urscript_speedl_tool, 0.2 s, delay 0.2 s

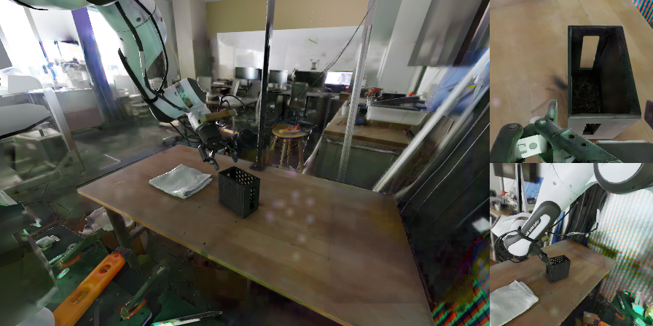R -53 333 635, 52 70 -50, -69 -1 -72, 88. Camera 435, 1 45 89, 100 -3 0

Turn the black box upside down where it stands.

speedl(in_tool([0.000, 0.000, 0.000, 0.00, 0.00, 0.00]), a=5)
rq_move(0)
